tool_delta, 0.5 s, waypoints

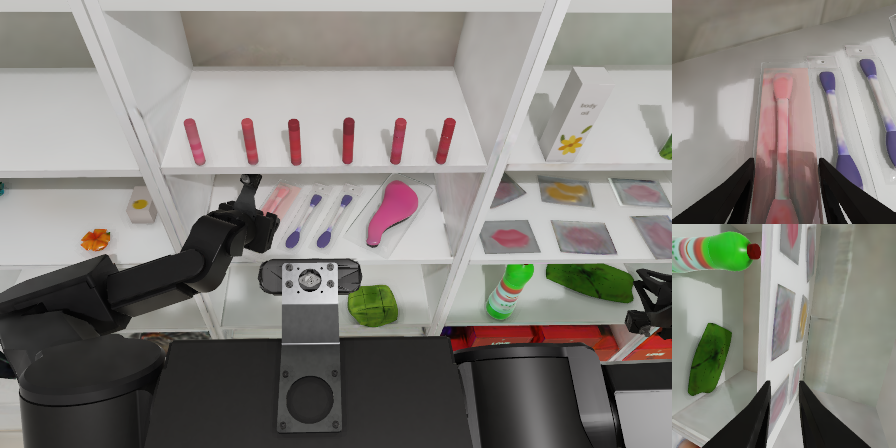R 533 655 436, -20 38 90, -8 -92 37, 21. L -129 675 580, 31 60 74, 92 -1 -38, 49. Camera 715, 1 76 65, 100 -1 0

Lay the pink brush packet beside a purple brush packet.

R500501500500500500501 L490496539504499498490
